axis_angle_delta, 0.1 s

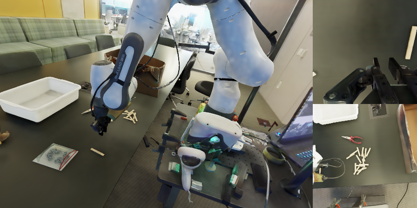R 471 209 68, 1 0 -100, -5 100 0, 21. Camera 89 662 599, 25 -82 -51, -91 -38 16

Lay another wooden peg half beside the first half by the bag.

position: 0.1 -4.2 1.1; rotation: -0.03 0.20 0.98 4.5; gripper: 2.0
